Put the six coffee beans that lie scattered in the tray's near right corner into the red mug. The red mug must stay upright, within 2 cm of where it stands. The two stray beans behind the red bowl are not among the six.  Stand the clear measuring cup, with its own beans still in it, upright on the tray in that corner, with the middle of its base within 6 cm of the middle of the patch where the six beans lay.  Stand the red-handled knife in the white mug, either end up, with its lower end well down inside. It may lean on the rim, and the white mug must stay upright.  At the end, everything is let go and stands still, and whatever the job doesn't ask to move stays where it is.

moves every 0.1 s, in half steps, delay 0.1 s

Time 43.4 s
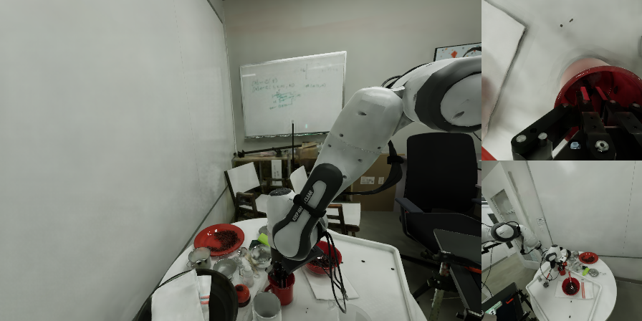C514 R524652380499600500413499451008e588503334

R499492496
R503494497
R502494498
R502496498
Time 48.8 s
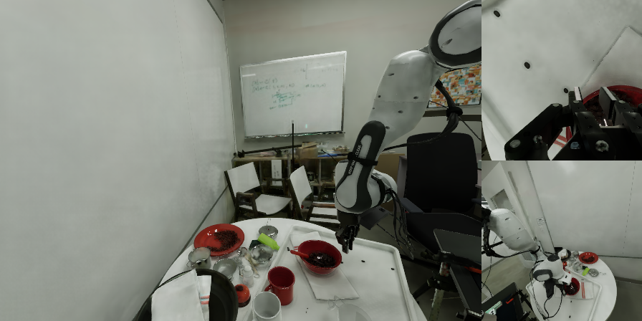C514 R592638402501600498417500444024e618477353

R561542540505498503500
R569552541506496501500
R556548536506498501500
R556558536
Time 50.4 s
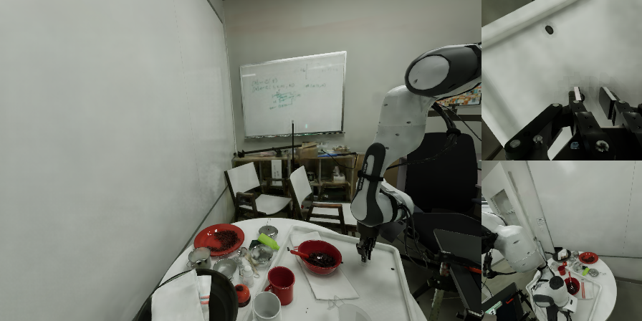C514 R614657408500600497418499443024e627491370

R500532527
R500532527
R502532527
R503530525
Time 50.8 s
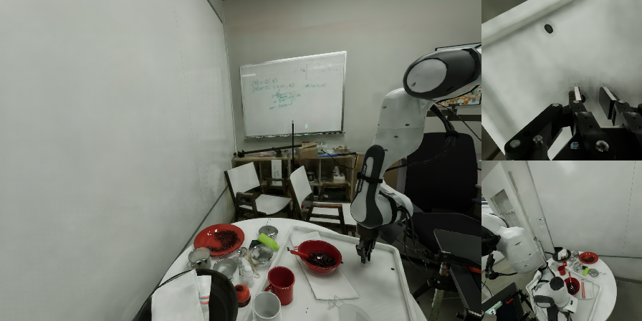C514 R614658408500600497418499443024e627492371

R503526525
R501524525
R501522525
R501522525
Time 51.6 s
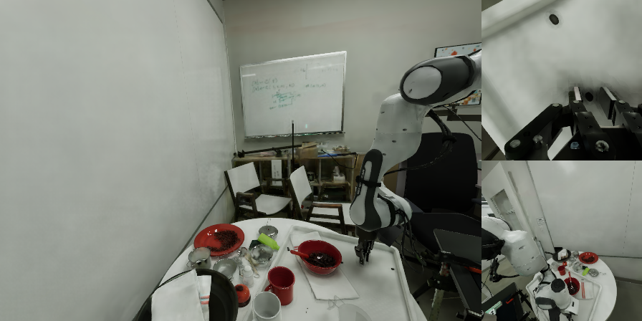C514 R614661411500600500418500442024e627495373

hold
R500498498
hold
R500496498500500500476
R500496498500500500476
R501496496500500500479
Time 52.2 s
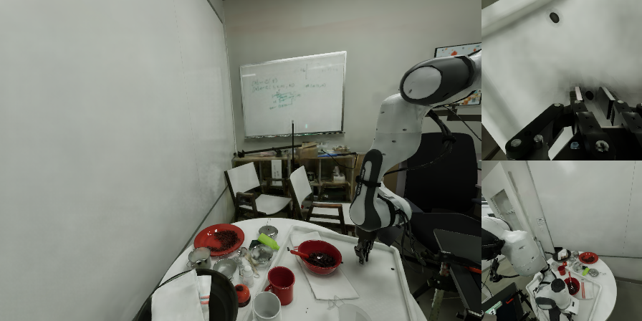C514 R614661411500600500418500442017e627495373

R503496497498500500488
R505496497498500500493
R505496497498500500493
R505488497498500500493
R503482497
R501456494
R500430492
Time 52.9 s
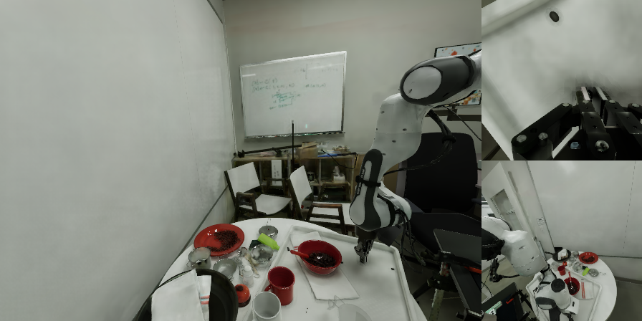C514 R614661411499600500418500442007e627495372

R480420469
R463416445
R449422424
R456440429
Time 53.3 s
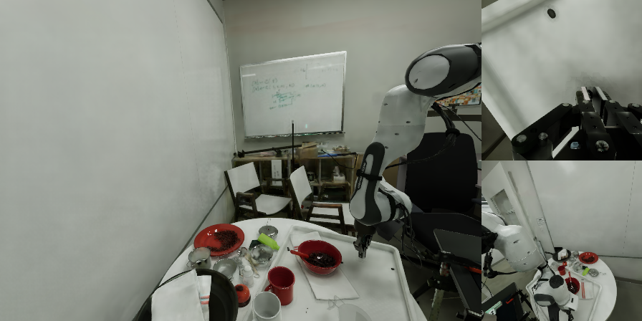C514 R611654410498600501419500441007e626490369

R451450424497506497493
R449460424497508497493
R444462419497508497493
R453466433497508497493
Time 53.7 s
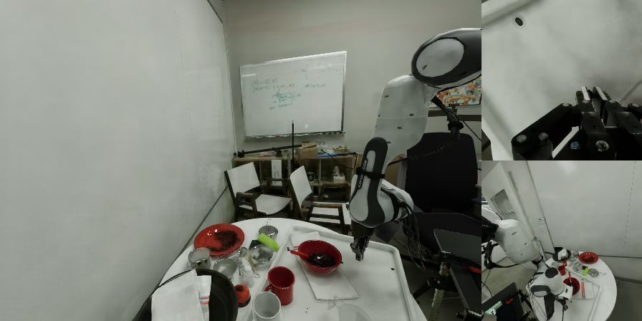C514 R603650402499600501420500440007e622485363

R444466435498508498493
R440464438498508498493
R430462436498508498493
R444466447498508498493
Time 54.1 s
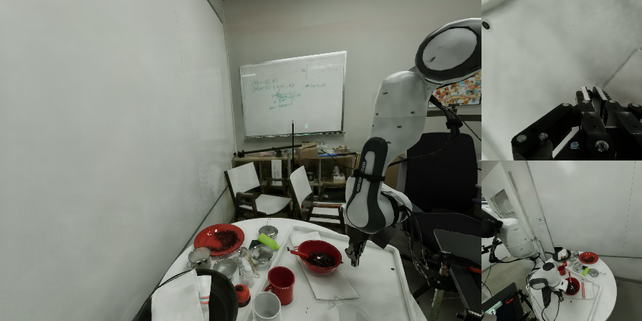C514 R593648394499600501420500440007e616483357

R441464453498510498493
R435464458497510497493
R425464459497510497493
R435468468497508497493
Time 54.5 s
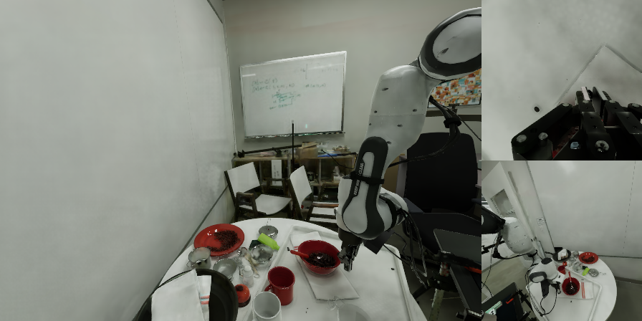C514 R585646388499600501420500440007e611482352

R428468472497508497493
R424470474497510497493
R413468475497510497493
R427472478496508499493
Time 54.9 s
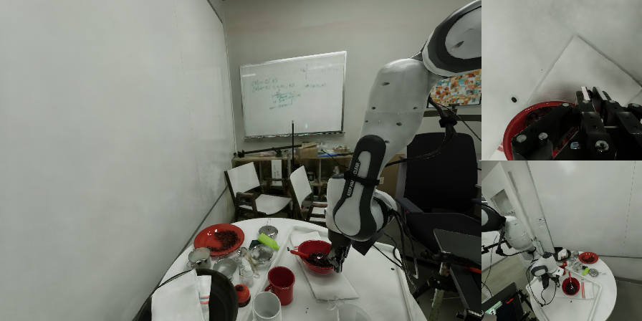C514 R573644384499600501420500440007e606481345

R423472477496508499493
R421474479497508497493
R410474481497510497493
R424480482497508497493
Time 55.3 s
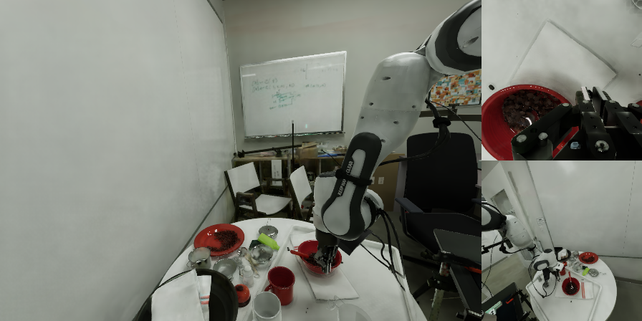C514 R561641382499600501419499441007e603481340

R420482483498508498493
R419488487499506496493
R408488489499506496493
R424492492497506495493
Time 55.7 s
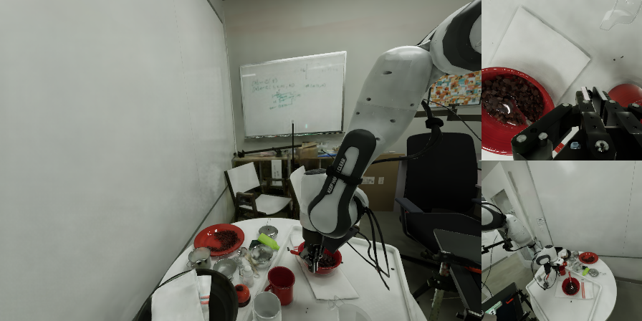C514 R549638381498600500419498442007e600482336

R420492493499506494493
R417492497499506494493
R407490497499506494493
R421492496499504496493
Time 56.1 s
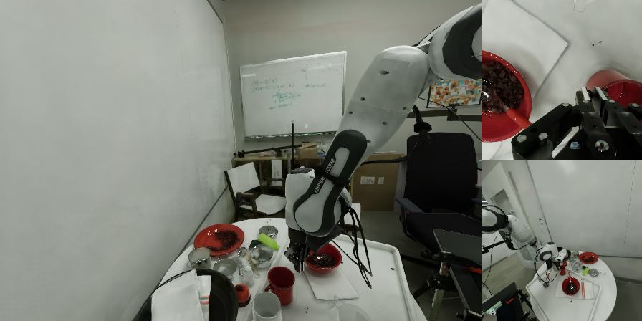C514 R538636380498600500418498442007e597485333

R432518494499504496493
R448540495499504494493
R456554495499504494493
R459556493499504494493
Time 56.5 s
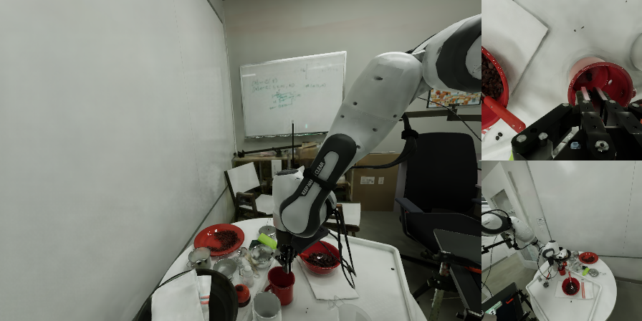C514 R529637381497600500418498442007e594489332

R465542491499504494493
R471532490499504496493
R478526487499504496493
R484520488499504496493
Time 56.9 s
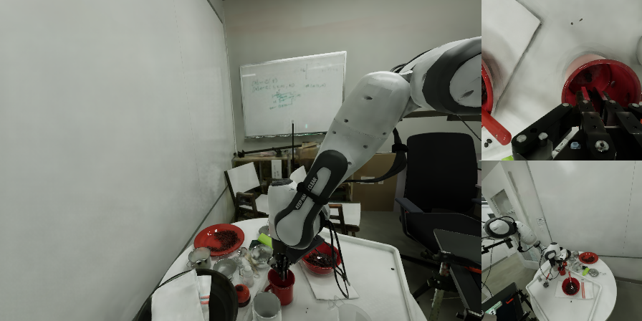C514 R526645381499600500418499442007e591496333

R486518487499506496493
R486518487498506498493
R486518487
R484518486
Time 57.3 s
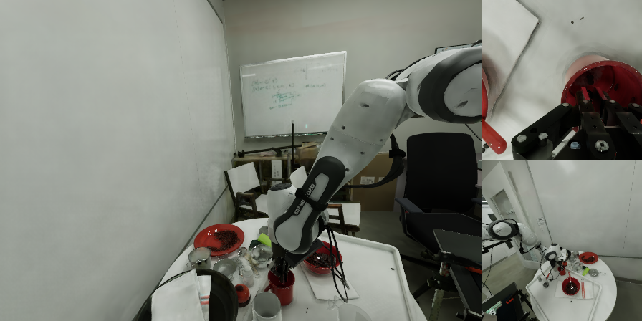C514 R526648382499600500418500443007e589500334

R484514486
R484508486
R484502488
R484498488
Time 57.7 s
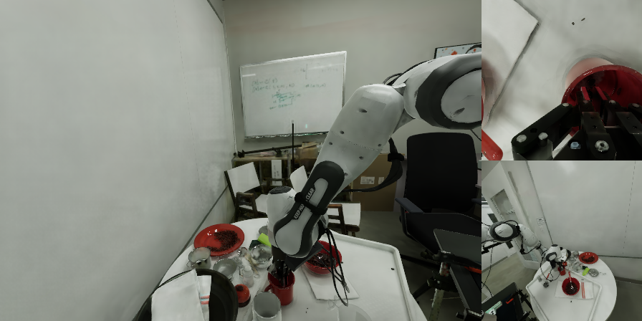C514 R526651381500600500418500443007e589501334

R484498488
R484498488
R488498489
R491498492
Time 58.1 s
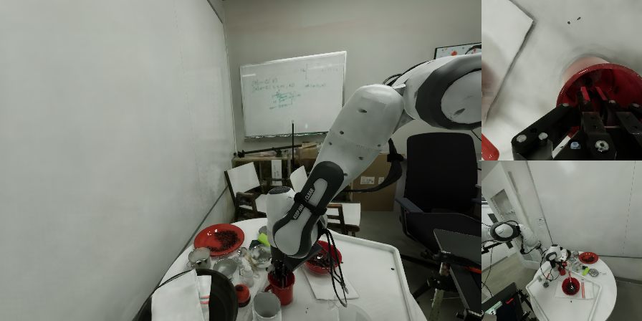C514 R525651381499600500417500444007e589502334

R497500495
hold
hold
hold
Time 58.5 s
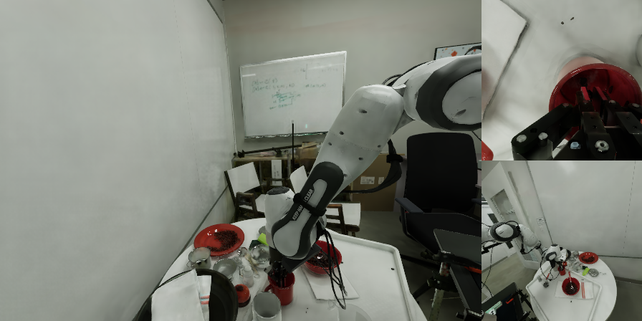C514 R523651380499600500417499445007e588502333

R504498501
R503498503
hold
hold
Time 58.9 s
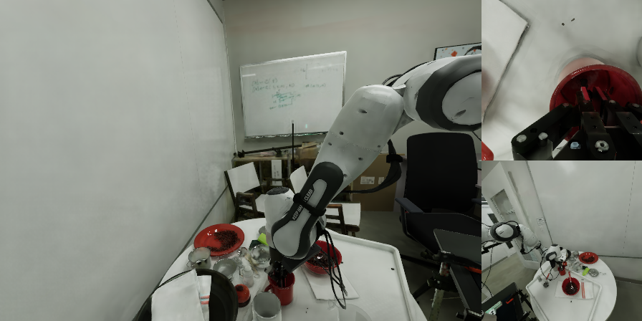C514 R524651380500600500417500445007e588502333

hold
hold
hold
R500496498500498500517
R500494500500500500517
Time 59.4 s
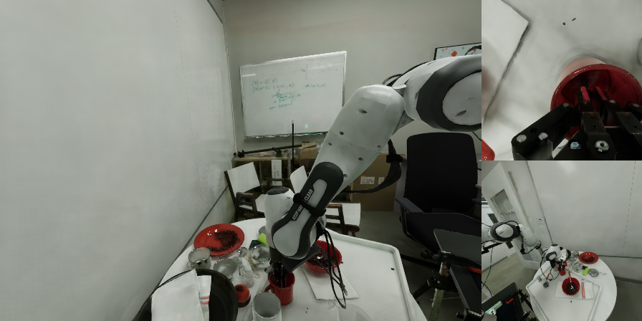C514 R524651380500600500417500445007e588502333

R500468500500500500517
R500442500500500500508
R524410501498498500500
R551384503498496500500
